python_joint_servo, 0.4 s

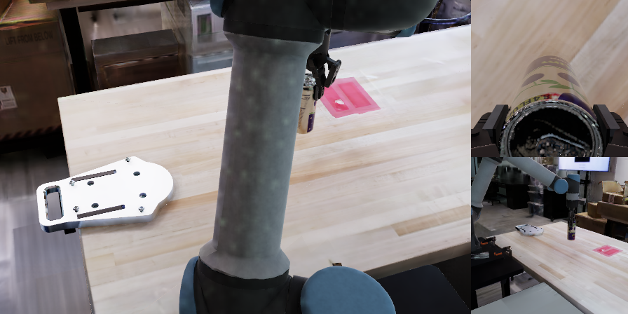R joints -212 -63 94 -122 -90 20, 605 -218 164, 0 0 -100, -79 -62 0, 50. Camera -341 261 890, 71 -24 -66, -32 -95 1
arm.servo_j([-3.699, -1.091, 1.646, -2.122, -1.569, 0.350])
arm.gripper.move(0.050)

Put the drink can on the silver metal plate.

arm.servo_j([-3.676, -1.094, 1.650, -2.125, -1.569, 0.352])
arm.gripper.move(0.010)
